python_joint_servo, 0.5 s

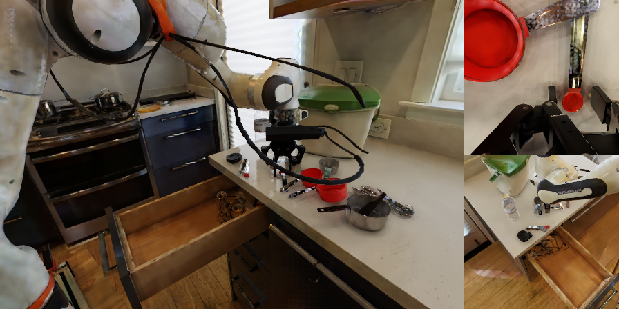R joints -20 31 13 -95 -8 124 -43, 659 -115 12, -5 -2 -100, -62 78 1, 42. Camera 85 -458 386, 65 64 -41, 67 -73 -8
arm.servo_j([-0.353, 0.540, 0.221, -1.661, -0.143, 2.166, -0.756])
arm.gripper.move(0.042)

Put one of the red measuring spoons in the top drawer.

arm.servo_j([-0.352, 0.528, 0.218, -1.672, -0.142, 2.166, -0.756])
